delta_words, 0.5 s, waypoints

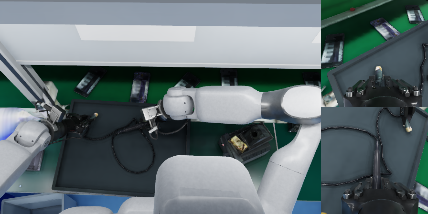R -92 1040 415, -46 88 10, -33 -28 90, 22. L -293 1041 445, 39 76 52, 80 0 -60, 18. Camera 1110, -1 90 43, 100 2 0

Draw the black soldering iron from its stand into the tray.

R right 0 tipaway 0 open 16 L right 1 open 18
